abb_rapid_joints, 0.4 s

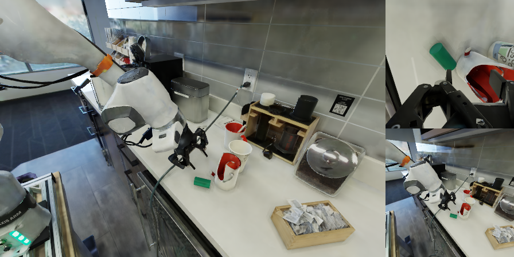R joints -16 0 -9 -142 18 171 49, 528 -258 121, 45 -15 -88, 89 1 45, 55. Camera 246 -573 521, 53 65 -54, 78 -62 1
MoveAbsJ [-15.5,0.1,-9.1,-142.0,18.4,171.1,48.8], vmax, fine, tool0;
g_MoveTo 55.5;

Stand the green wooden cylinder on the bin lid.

MoveAbsJ [-16.2,1.0,-9.7,-138.4,-6.6,161.2,52.1], vmax, fine, tool0;
g_MoveTo 55.6;
